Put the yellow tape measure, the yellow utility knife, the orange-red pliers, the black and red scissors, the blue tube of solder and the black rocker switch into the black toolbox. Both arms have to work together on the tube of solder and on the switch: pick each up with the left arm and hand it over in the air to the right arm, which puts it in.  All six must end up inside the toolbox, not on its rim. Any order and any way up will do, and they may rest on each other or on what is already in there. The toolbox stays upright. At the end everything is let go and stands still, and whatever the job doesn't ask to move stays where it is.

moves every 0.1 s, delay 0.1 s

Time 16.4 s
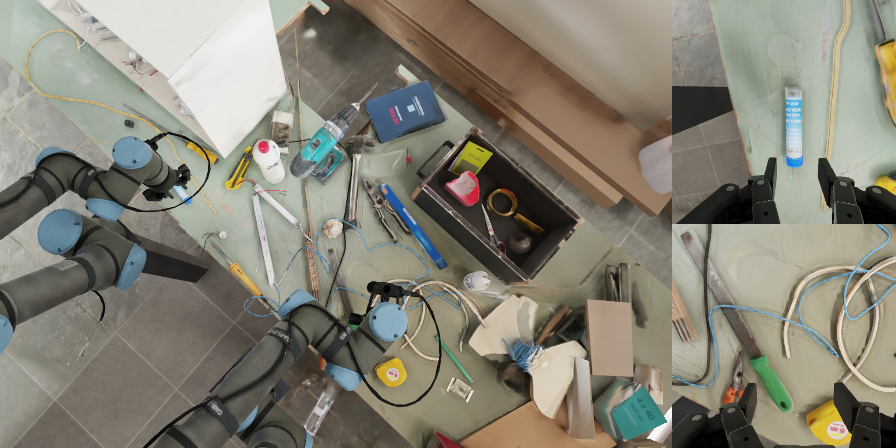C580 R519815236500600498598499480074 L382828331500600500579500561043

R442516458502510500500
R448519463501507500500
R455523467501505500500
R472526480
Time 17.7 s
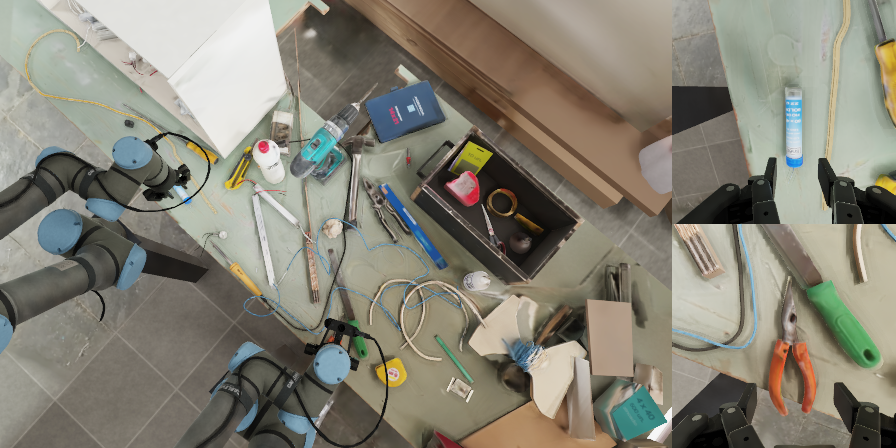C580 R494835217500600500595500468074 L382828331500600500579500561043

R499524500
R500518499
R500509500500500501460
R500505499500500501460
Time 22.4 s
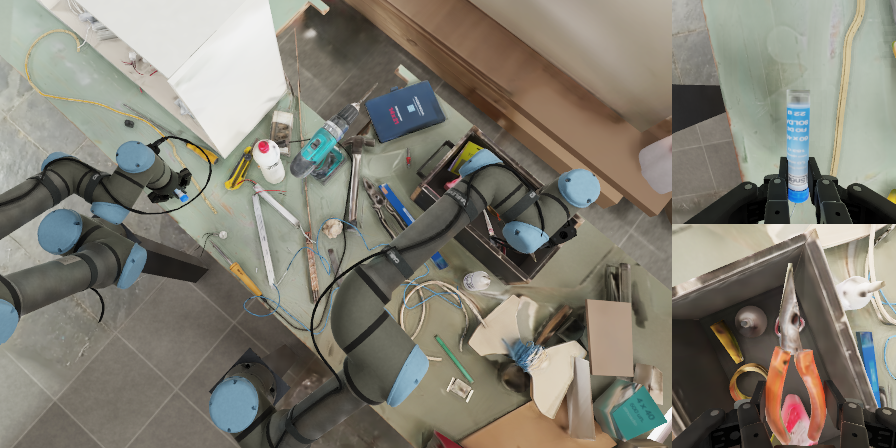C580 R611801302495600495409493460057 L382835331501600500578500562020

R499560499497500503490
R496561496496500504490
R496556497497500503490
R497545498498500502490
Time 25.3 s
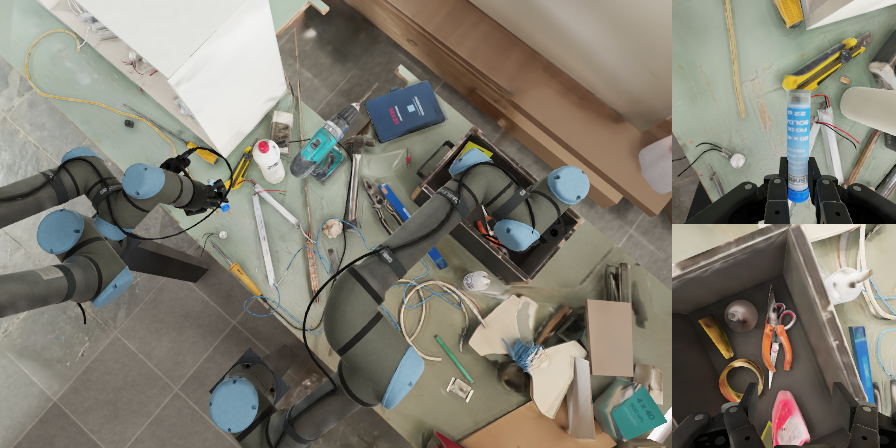C580 R603799304494600494409492460072 L422812318535593511580464549020

R432486510 L570480477512508476490
R430487510501502499500 L570479477512508476490
R430487510 L571479478513507477490
R430488510501503499490 L572479480513506478490
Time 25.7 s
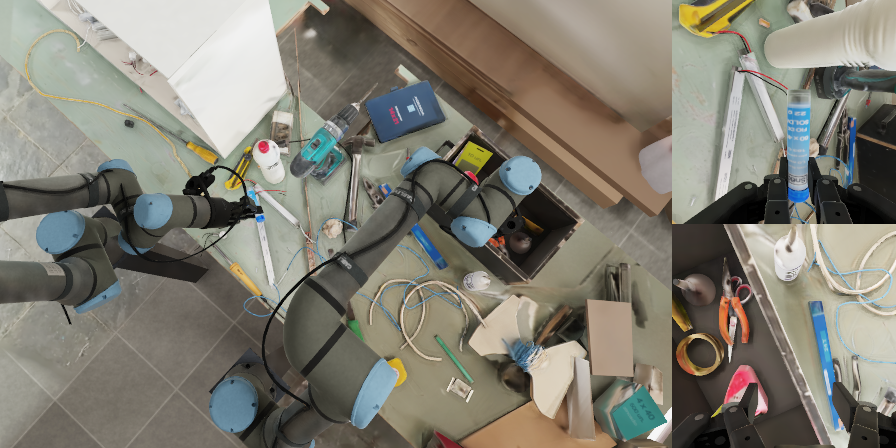C580 R578794307495600494408493461072 L448804310563576518568435534020

R430489511501503499490 L572480480513505479490
R430490510502504498484 L572480483512505481490
R429490509502504498494 L573478486511504483490
R429489509502503498487 L572483494509503488490
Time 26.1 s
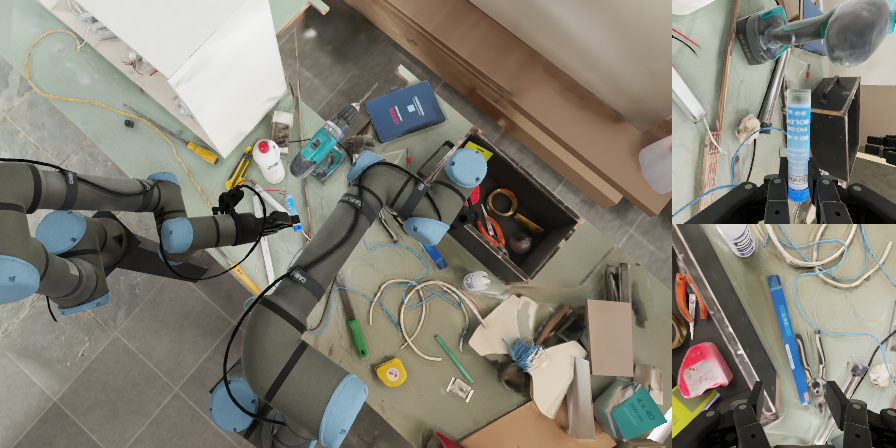C580 R552790311497600496407496464058 L474797303581553524550415518020

R430489509501503499494 L571489499507501491490
R431490510501503499492 L555500505503501495490
R430491511501504499500 L541506506
R430491511502504498500 L519507505
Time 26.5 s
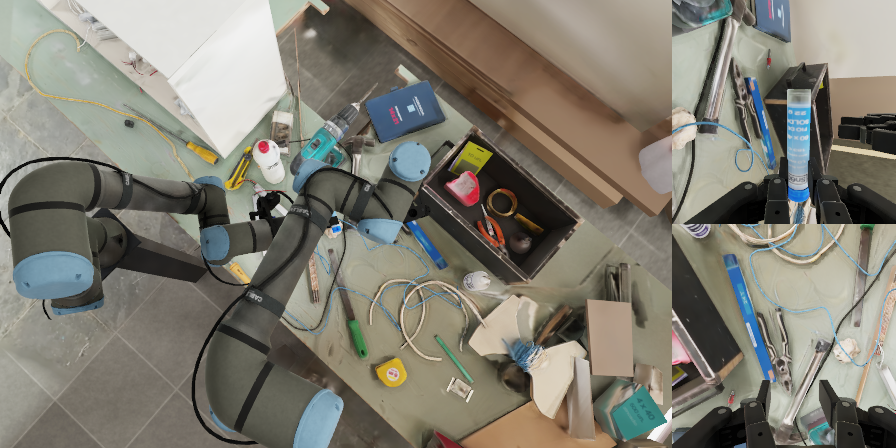C580 R526786314498600498405498468048 L498793302587542525541409510020

R431491510502503498500 L509503503
R442492501
R451493493
R471503490
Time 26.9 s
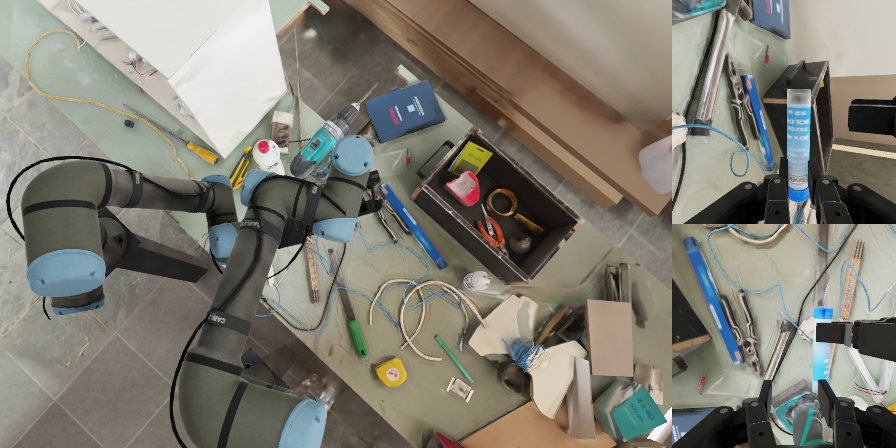C580 R503783317500600500404500471047 L501795303587542525541409510020

R483512493
R496512497
R498505499
hold
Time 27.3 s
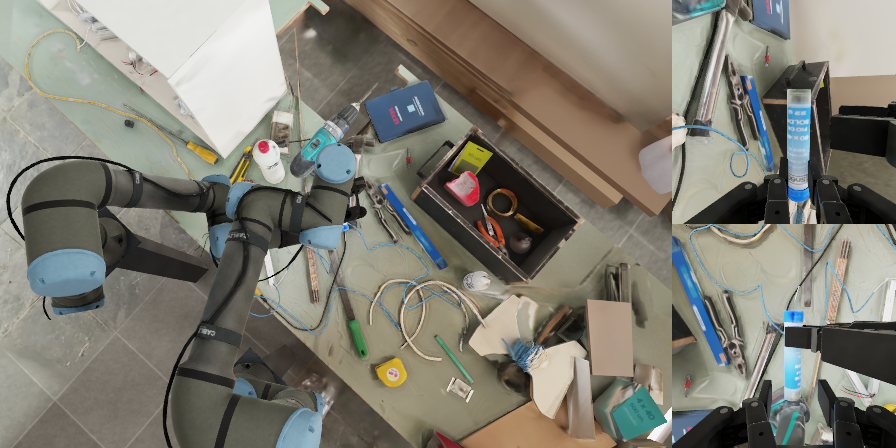C580 R496786314500600500404500471047 L501794303587542525541409510020

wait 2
R500509500500501500500
R501518500
R500525499
R500524499
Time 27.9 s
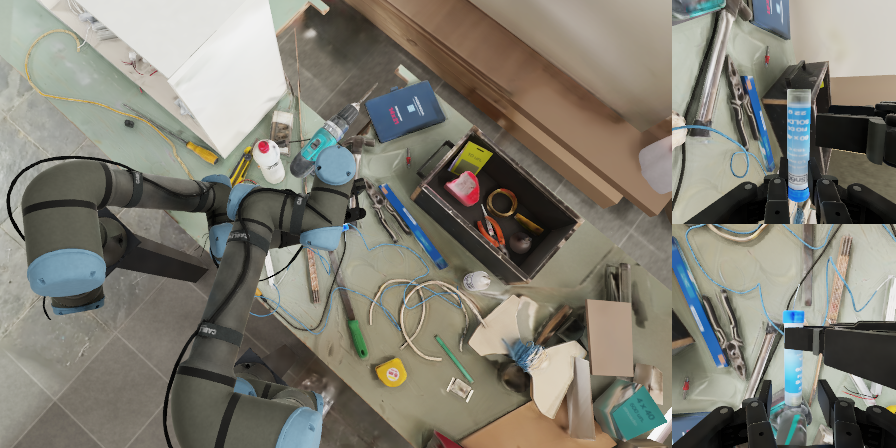C580 R497789314500600500404500472047 L501795303587542525541409510020

R500519499
R500514500
R500508500499500500460
R500505499499500500460
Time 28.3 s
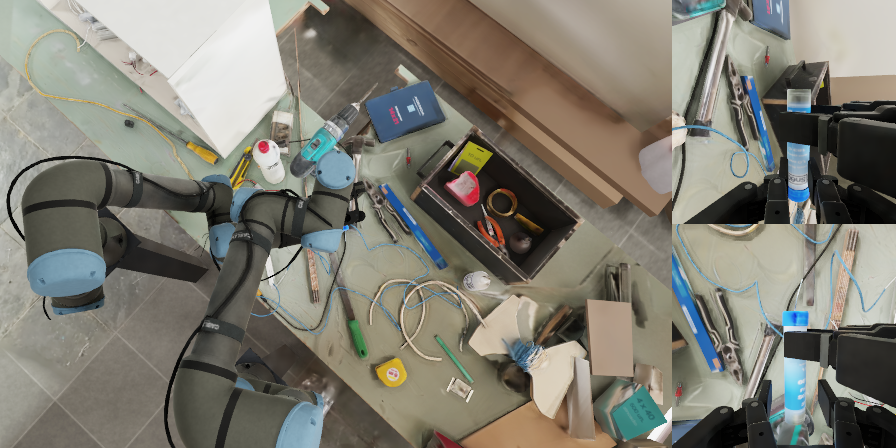C580 R497795314500600500404500472046 L501795303587542525541409510020

R500502499500500500460
R500501500500500500472
R500501500500500500480
R500500500500500500480
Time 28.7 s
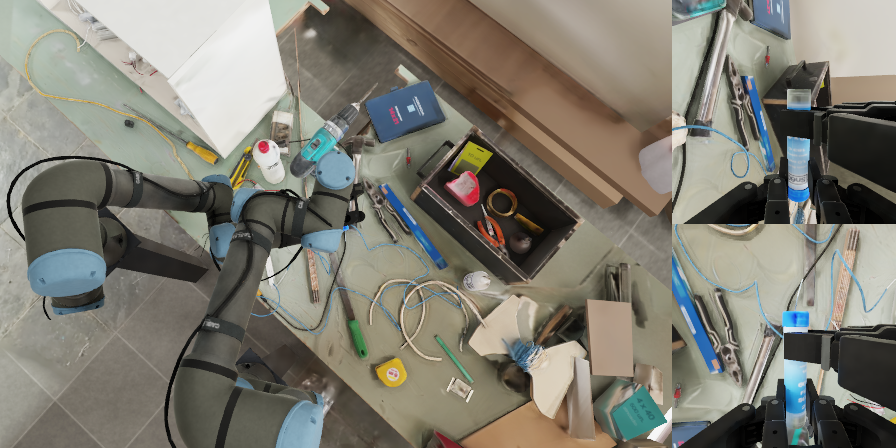C580 R497796314500600500404500472020 L501795303587542525541409510020

R500501500500500500480
hold
L499499500500500500524
L498499500500500500524
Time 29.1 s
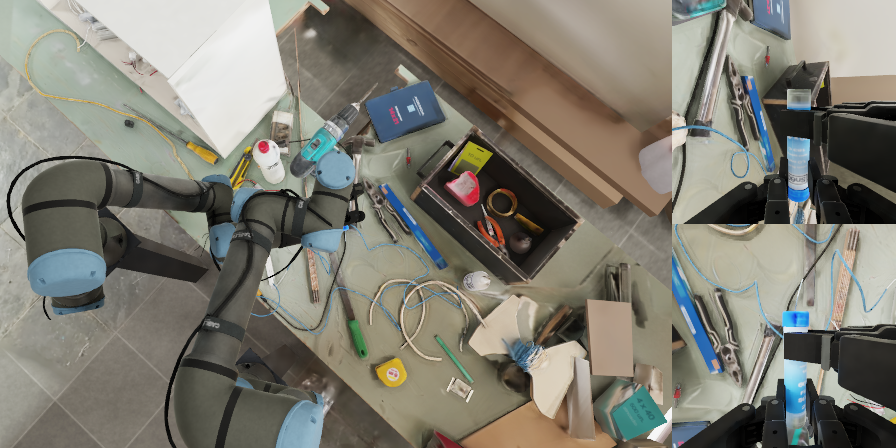C580 R497796314500600500404500472020 L501795303587542525541409510020

L498499500500500500524
L499500500500500500517
L488495496
L477489493
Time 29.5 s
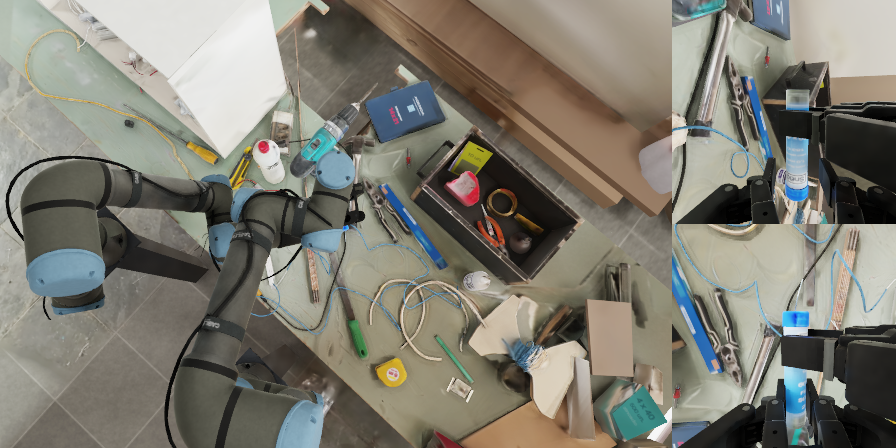C580 R497796314500600500404500472020 L500794303587542525541409510044

R511493502 L457486486500500501500
R522485505 L446487483
R543479513499489499490 L434498488501501505500
R555479519499479499490 L431507498502502508500
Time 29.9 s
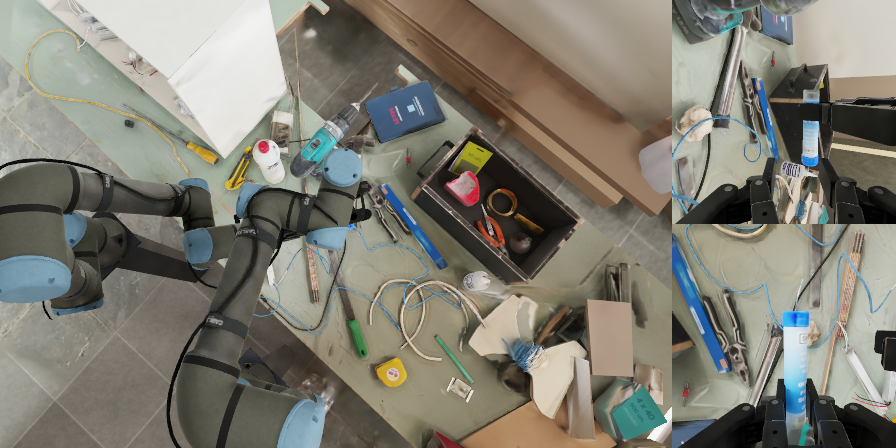C580 R502793315500600500404500471020 L485790299587543525542410510045

R566482524497464498490 L431514515502503512500
R567485525497457499490 L433513526502503512500
R567490520496451498490 L435512536502503514500
R566493514496450499490 L436512537502504514500
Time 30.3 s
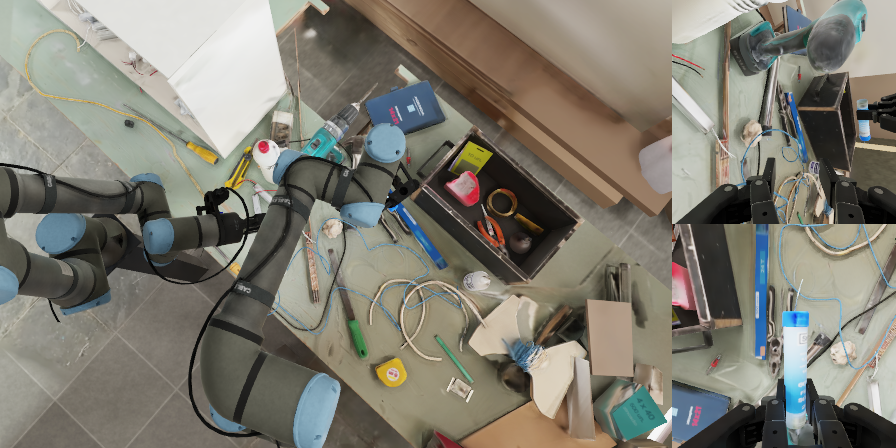C580 R525787324503600497426500433020 L460794305581554524554416506045

R563500501495449499490 L437511539502505516500
R561504492494449500490 L437512538501506516500
R559509482493450500490 L436512537501506517500
R559510480493450500490 L435514536501506517500
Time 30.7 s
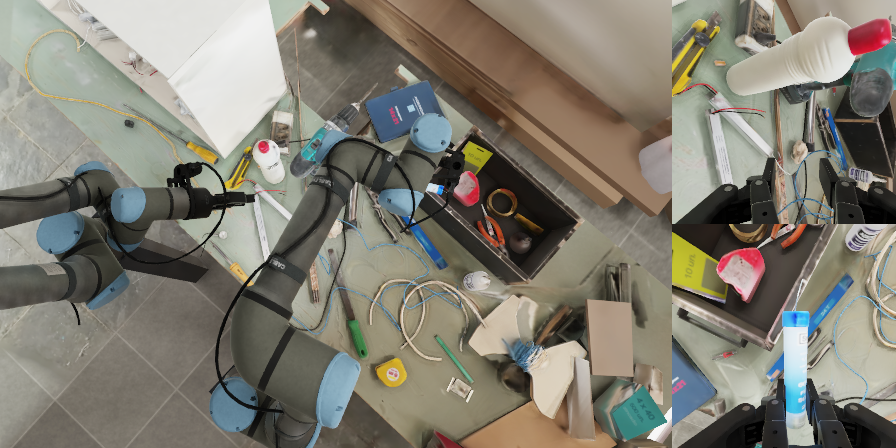C580 R548787324507600494481495402020 L437798319570569520570429500045

R562510480493450501490 L435513535501507517500
R566509483493450502490 L436514535501508518500
R565510484493456502490 L436513536501508518500
R562512483493461502490 L436513537500508518500
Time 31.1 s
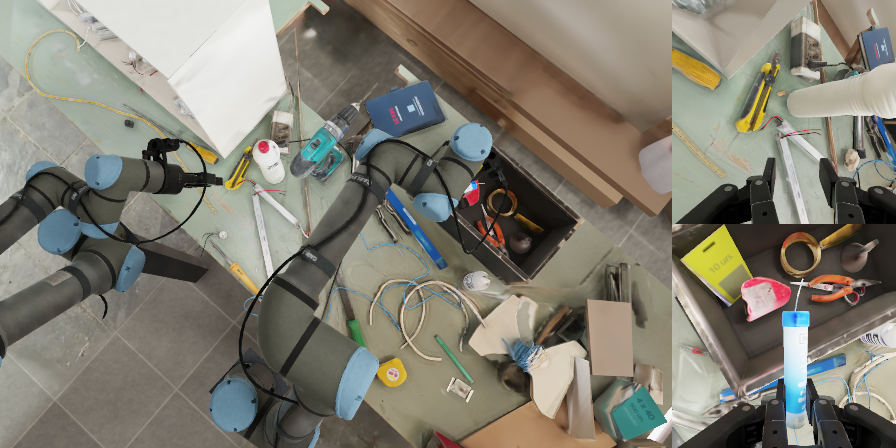C580 R570791317510599490542487410020 L413804332554582516584446492045

R552514485495473501490 L436512538499508517500
R545515487496480501490 L437512538499508517500
R529531492498491501490 L436513538499509517500
R520546494499496500490 L436514537498508517500
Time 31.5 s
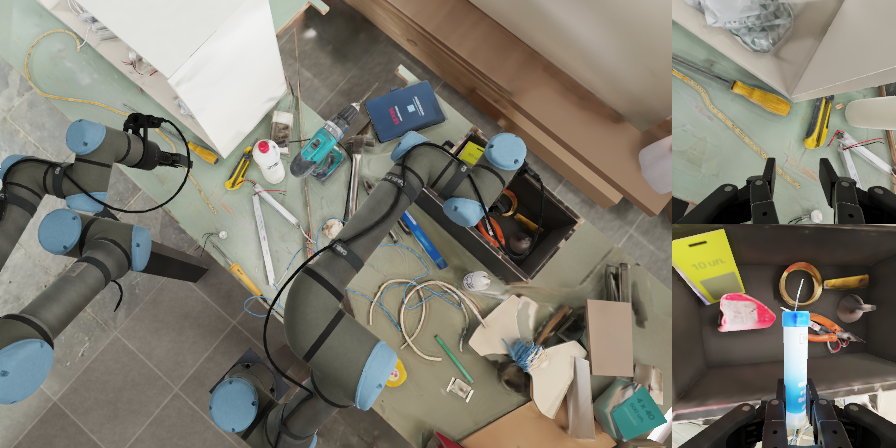C580 R589796312512598488570483431020 L390808346536593511593466483045

R508560498 L435514536497508516500
R503563499 L436514535497508515500
R500560500 L436515535497508513500
R500557499 L437516536497507512500
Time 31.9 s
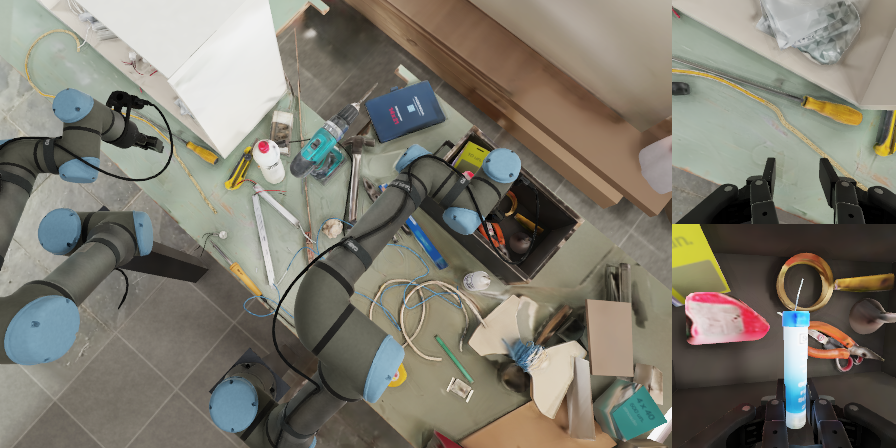C580 R592817311513598488571482432020 L367813359518598505595484474045

R500546500 L439516540498506511500
R500540500 L442515544498506511500
R500526500 L452519545498505508500
R499520500 L461523542498504506500
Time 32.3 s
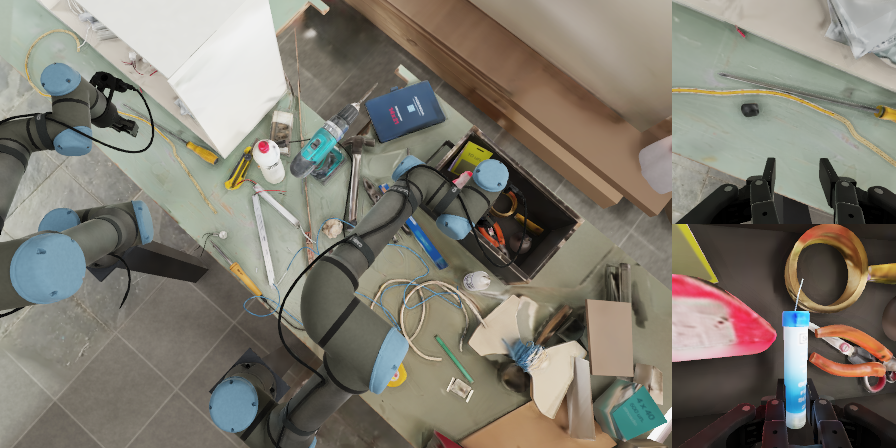C580 R592833311513598488571482432020 L345819374504600502594497467045

R500509500500500500514 L477527528498502503500
R500506500500500500512 L488528516
R500501500500500500512 L497518504
L499509501
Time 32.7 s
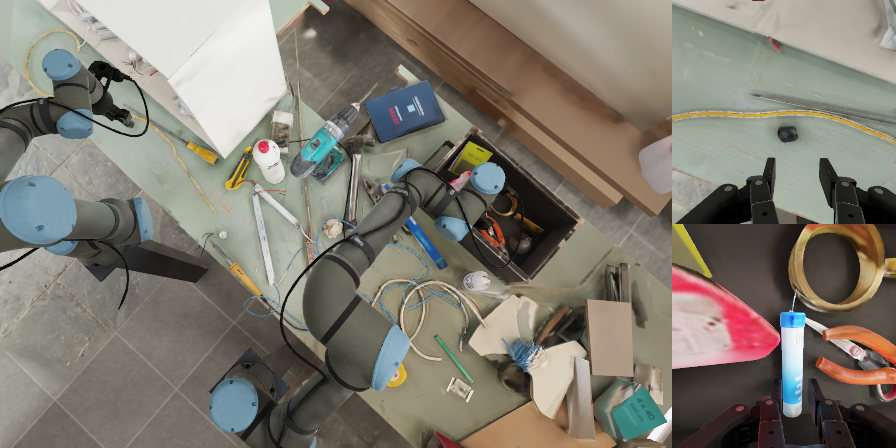C580 R592837311513598488571482432030 L337828384500600500593500464045

hold
hold
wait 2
R500487500
R500473500
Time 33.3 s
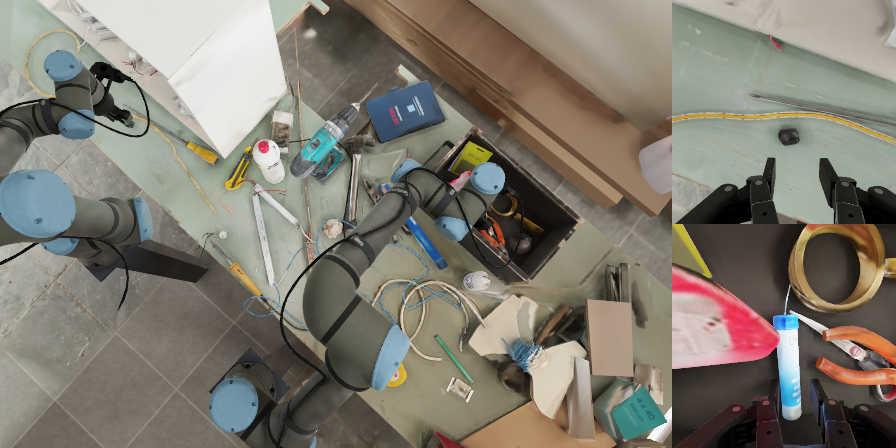C580 R592837311513598488571482432032 L337829384500600500593500464045

R500448501
R501434501
R501426501
R500428500
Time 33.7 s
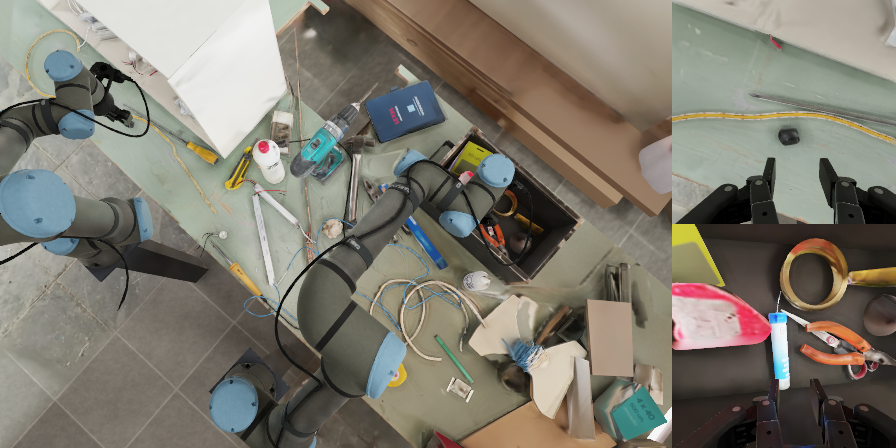C580 R592820311512598487571482432032 L337829384500600500593500464045

R495444490
R490458481501500500500
R480480461502501501505
R474489448502501501505
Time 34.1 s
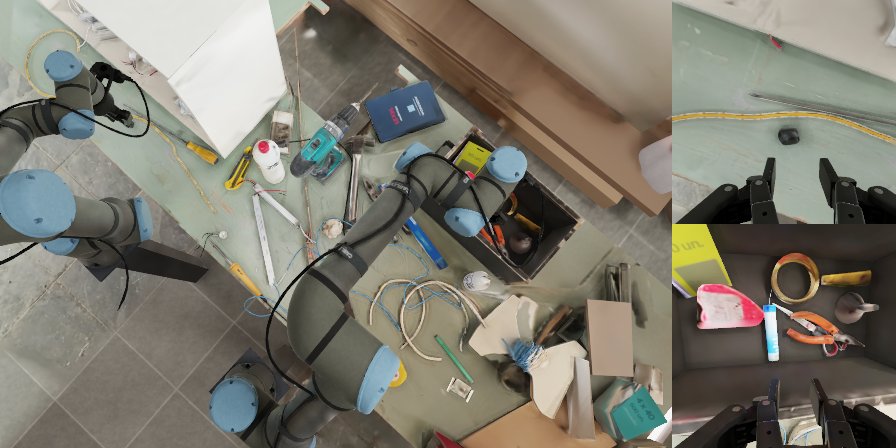C580 R590801306512598488571483432033 L337829384500600500593500464045

R467500437502502502520
R467501436503502502515
R466506434503503502529
R466507434504503502516
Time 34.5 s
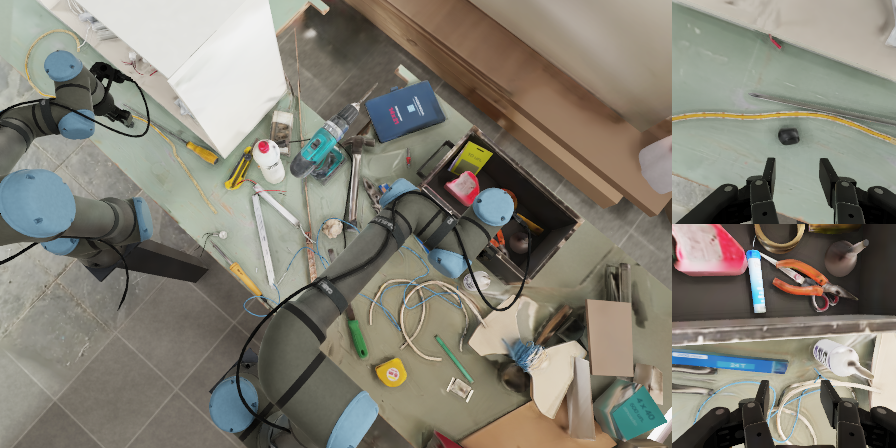C580 R578801284509599490569486429053 L337829384500600500593500464045

R466510435503503502529
R466510435504503502516
R467510435503503502519
R466510435504504502505
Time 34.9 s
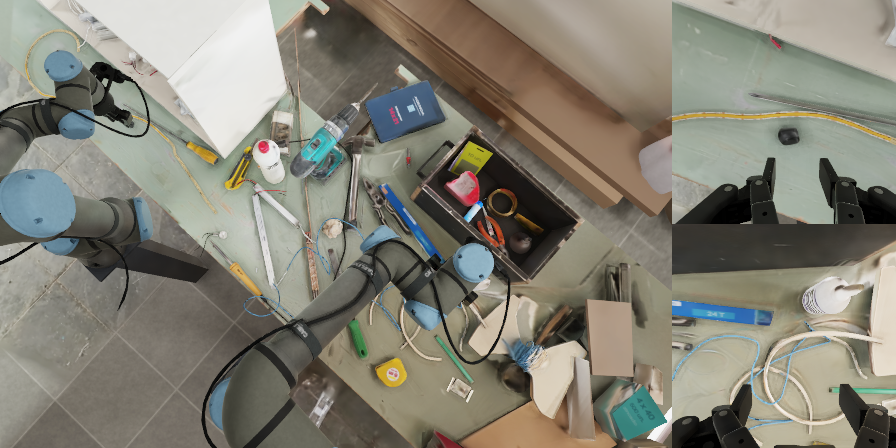C580 R566806260506600493567491426083 L337829384500600500593500464045

R466510435503504503500
R466511435503504502500
R467512435503503502500
R467514436503503502500
